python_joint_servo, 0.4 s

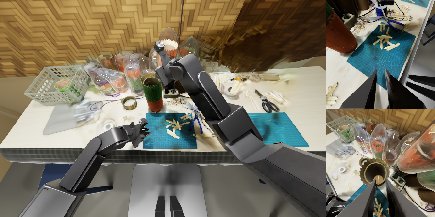R joints -32 6 37 -101 -25 -2 73, 590 41 294, 56 51 -65, 68 -74 1, 23. L joints -9 -25 -16 106 21 -38 -43, 393 104 95, 37 -63 -69, -86 -51 0, 20. Torso joints 40. Base. Camera 221 26 614, 51 0 -86, -1 -100 0
right.servo_j([-0.562, 0.101, 0.642, -1.770, -0.443, -0.041, 1.269])
right.gripper.move(0.023)
left.servo_j([-0.162, -0.438, -0.283, 1.854, 0.361, -0.667, -0.747])
left.gripper.move(0.020)
torso.move(0.040)
base.move(0.000, 0.000, 0.000)

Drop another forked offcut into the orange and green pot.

right.servo_j([-0.494, 0.235, 0.611, -1.922, -0.490, -0.090, 1.287])
left.gripper.move(0.021)
